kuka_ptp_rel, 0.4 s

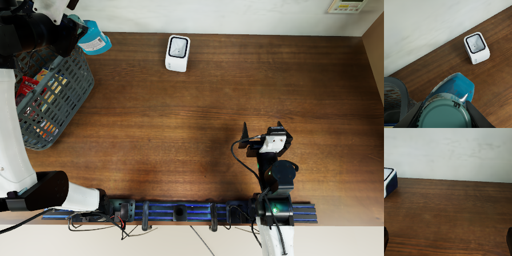R joints 1 0 2 -7 0 0, 243 -243 182, 100 1 -9, 2 -100 4, 96. L joints 4 90 125 -75 17 31, 369 230 435, 75 -23 -62, -45 -87 -22, 34. Camera -29 -26 843, 37 -1 -93, 1 -100 1

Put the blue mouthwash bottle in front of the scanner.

L: PTP_REL {A1 -8.82, A2 1.23, A3 -2.35, A4 0.88, A5 -4.61, A6 -3.45}
L: GRIP(0.0)
